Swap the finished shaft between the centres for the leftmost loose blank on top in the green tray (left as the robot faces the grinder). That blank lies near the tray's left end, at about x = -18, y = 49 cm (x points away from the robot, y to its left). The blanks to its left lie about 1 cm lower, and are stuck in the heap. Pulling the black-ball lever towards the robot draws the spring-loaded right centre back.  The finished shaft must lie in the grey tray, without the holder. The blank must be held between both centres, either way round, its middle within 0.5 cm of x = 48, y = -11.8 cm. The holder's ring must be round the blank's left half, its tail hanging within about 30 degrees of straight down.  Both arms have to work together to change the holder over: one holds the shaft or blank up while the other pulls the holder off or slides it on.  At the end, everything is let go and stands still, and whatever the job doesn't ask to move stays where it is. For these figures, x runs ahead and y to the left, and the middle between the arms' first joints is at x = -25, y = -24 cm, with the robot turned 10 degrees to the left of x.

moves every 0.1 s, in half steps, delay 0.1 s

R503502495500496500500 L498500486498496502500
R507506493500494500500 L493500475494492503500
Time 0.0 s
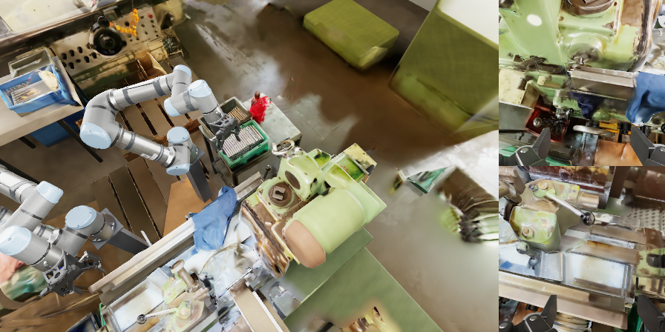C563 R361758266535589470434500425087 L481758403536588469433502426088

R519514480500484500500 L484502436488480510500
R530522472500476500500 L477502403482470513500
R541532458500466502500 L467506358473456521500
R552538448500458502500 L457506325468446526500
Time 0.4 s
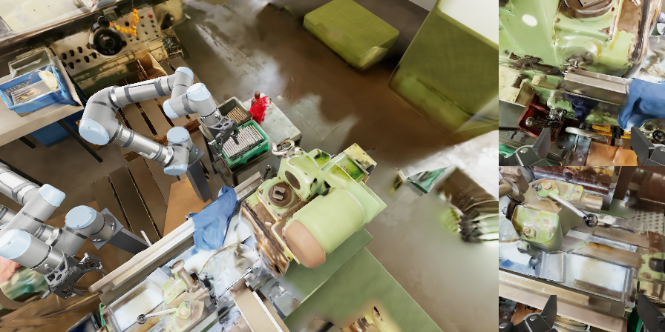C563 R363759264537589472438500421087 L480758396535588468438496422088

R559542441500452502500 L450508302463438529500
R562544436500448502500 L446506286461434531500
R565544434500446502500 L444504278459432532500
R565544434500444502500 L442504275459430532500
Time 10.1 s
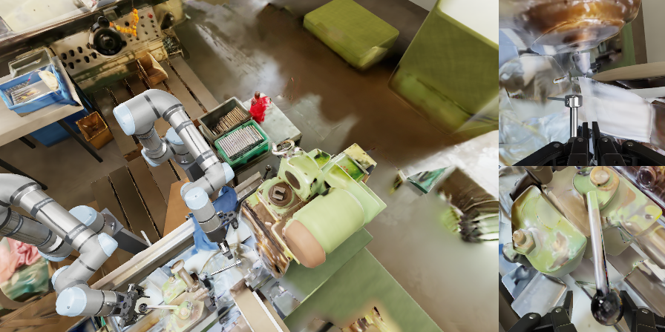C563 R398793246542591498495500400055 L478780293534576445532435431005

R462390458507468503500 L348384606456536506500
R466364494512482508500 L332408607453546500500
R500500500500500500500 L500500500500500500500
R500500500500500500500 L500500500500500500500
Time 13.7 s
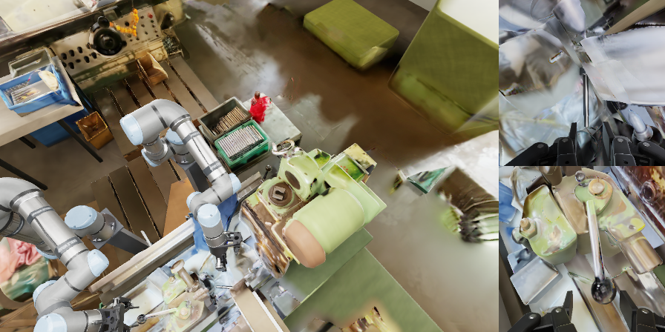C563 R394784239542591506512501401055 L473800284512588453499453412032

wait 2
L500498500500492502500
L500498498499484504500
L501498496495460515540
L503498491490438522540
L506500489486412533540
L508500486483394540540
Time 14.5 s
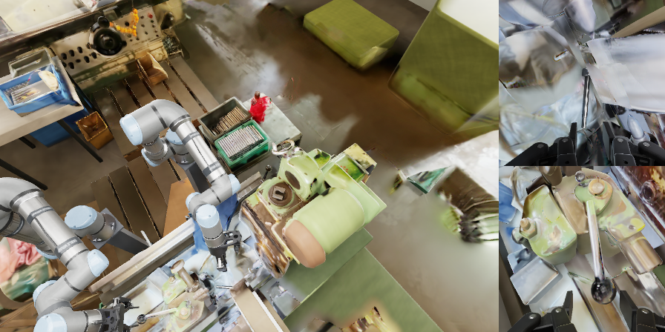C563 R394784239542591506512501401055 L473800284514587454513452413039

L509502484481380544540
L509500484480372546525
L509500482480368548515
L509500482480366548515
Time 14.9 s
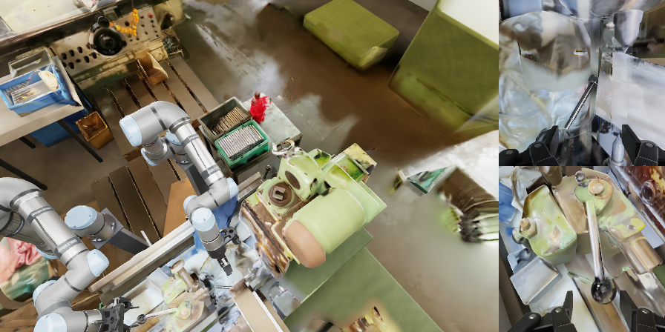C563 R394784239542591506512501401055 L474800282521587456559453434078

L511508482480366548500
L511516482480366548500
L515528479480366548500
L517538479478366549500
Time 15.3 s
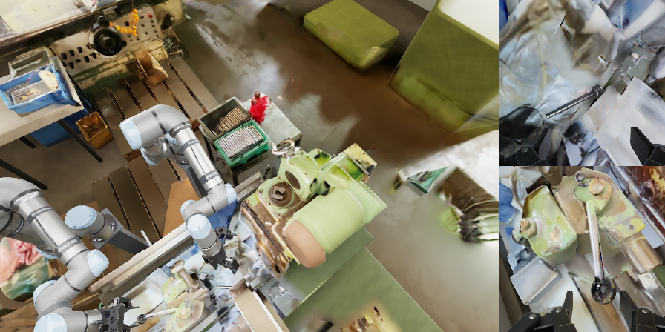C563 R394784239542591506512501401055 L475801280526589462592465481087

L518548476481376544500
L518554474483386542500
L516564475487414531500
L515572473492440522500
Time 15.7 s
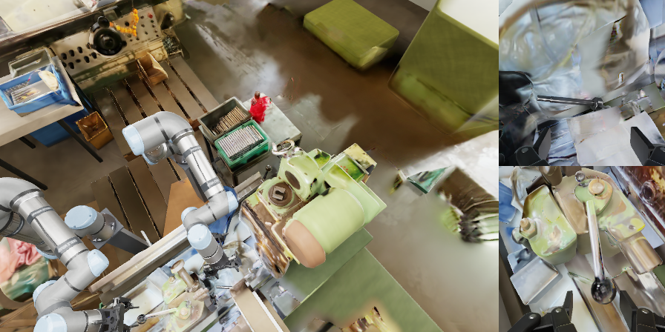C563 R394784239542591506512501401055 L477806277527591469593484533087

L514578473494464513500
L514582473497480507500
L513584471498490502500
L511586472
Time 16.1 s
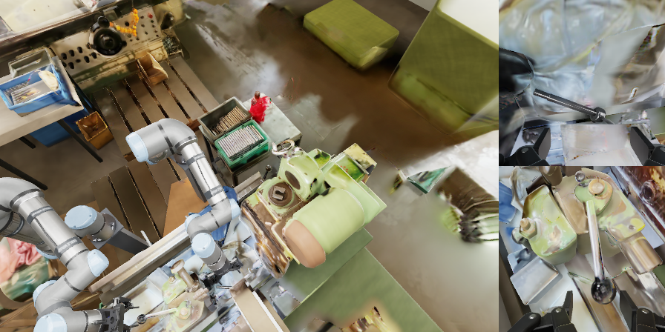C563 R394784239542591506512501401055 L479815274526592472586491551087

L510576476
L508566478
L505546485
L505530491
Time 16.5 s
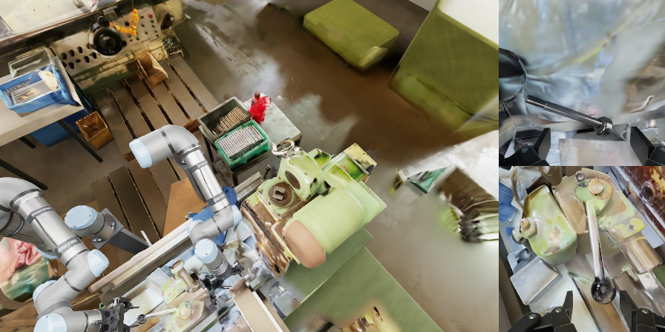C563 R394784239542591506512501401055 L480825271527592472585491552087

L503516493
L501508496
hold
hold
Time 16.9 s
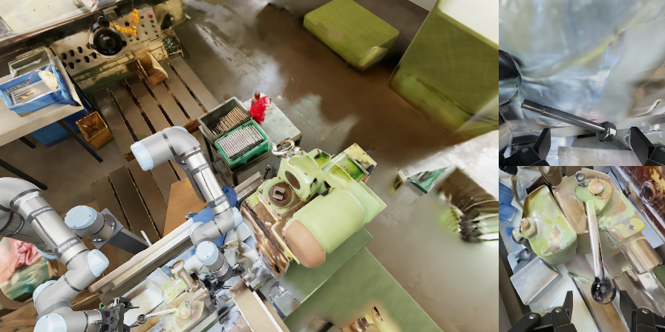C563 R394784239542591506512501401055 L481828270527592472585491552087

hold
hold
hold
hold
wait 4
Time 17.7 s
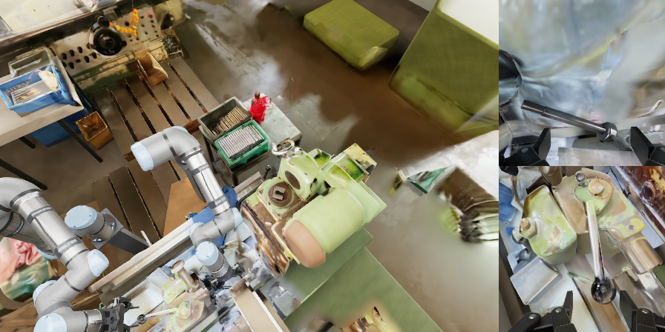C563 R394784239542591506512501401055 L481828270527592472585491552087

hold
hold
hold
hold
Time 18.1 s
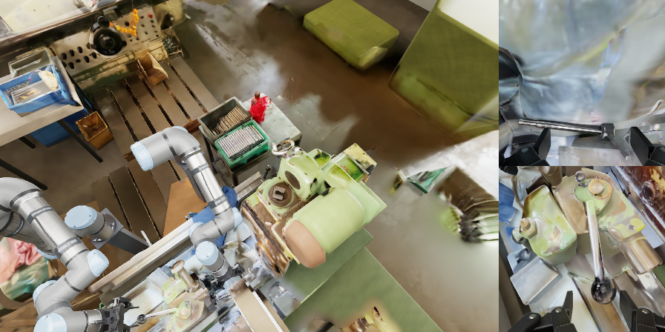C563 R394784239542591506512501401055 L481828270527592472585491552087

hold
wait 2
L502500502496500501500
L504498501494498501500
L509494505486496502460
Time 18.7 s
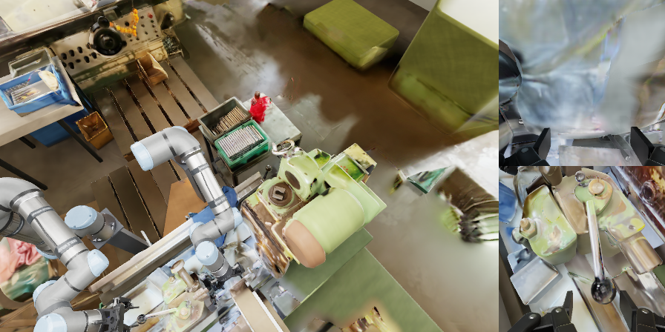C563 R394784239542591506512501401055 L481828270527592471585492552087

L514490508480494504460
L520486511474490503460
L522482512468488504490
L526480512464488504460
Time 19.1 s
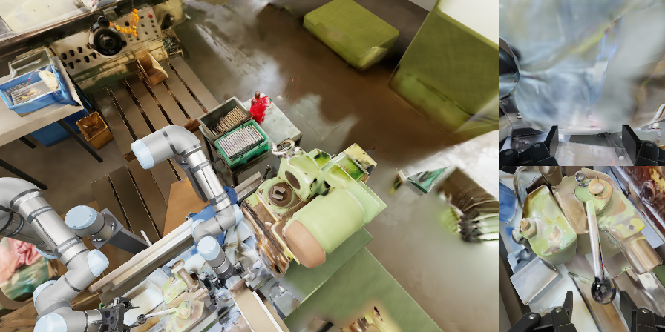C563 R394784239542591506512501401055 L482827270527590465584496555064

L527478514460486505462
L529478513460486505471
L529478515458486505471
L523488516465488506484
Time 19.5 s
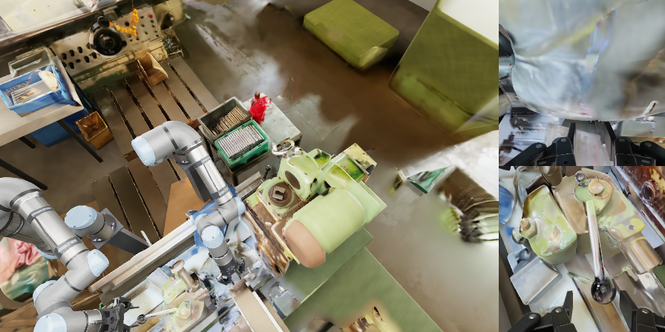C563 R394784239542591506512501401055 L485822271528584453581506558028

L500500500500500500500
L500500500
hold
L498504500
